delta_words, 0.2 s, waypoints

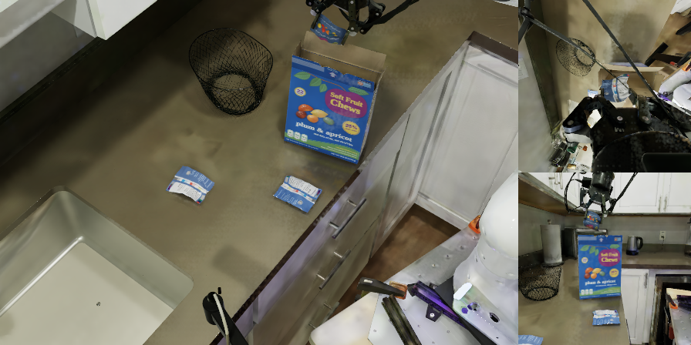R 132 894 966, -27 96 -1, 89 25 -39, 58. Camera 1202, 0 81 58, 100 0 0

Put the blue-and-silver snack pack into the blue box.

R left 2 down 94 near 7 tipaway 1 cw 1 tipleft 1 close 32
